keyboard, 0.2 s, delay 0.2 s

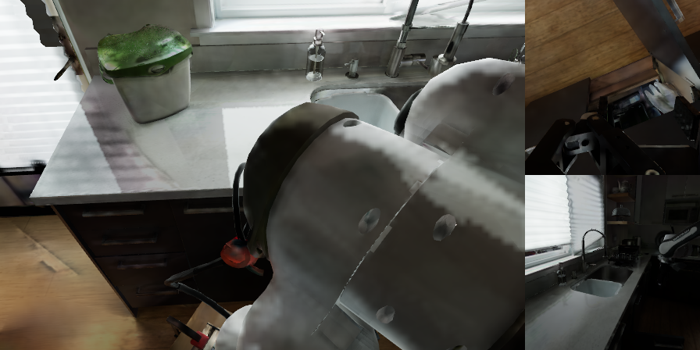R 377 626 444, -5 100 4, -94 -6 33, 65. Camera 705, 0 73 68, 100 0 0

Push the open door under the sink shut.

> a42 f32 w6 e5 x61
